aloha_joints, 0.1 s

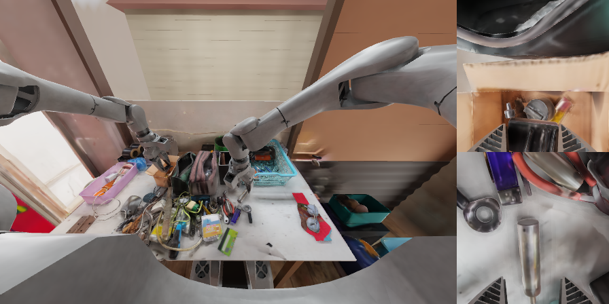R joints 24 -18 -125 -114 12 -40 59, 220 -58 67, 22 -17 -96, 61 79 0, 51. L joints -30 52 144 -71 -30 -7 -54, 347 389 93, 15 -11 -98, -97 16 -17, 44. Base. Camera -231 26 579, 84 0 -55, 0 -100 1
[-0.515, 0.909, 2.516, -1.236, -0.516, -0.115, -0.949, 0.37, 0.411, -0.314, -2.186, -1.998, 0.201, -0.690, 1.037, 0.42, 0.000, 0.000, 0.000]

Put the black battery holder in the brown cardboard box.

[-0.428, 0.896, 2.481, -1.193, -0.507, -0.123, -0.926, 0.00, 0.421, -0.306, -2.201, -1.995, 0.225, -0.685, 1.019, 0.43, 0.000, 0.000, 0.000]
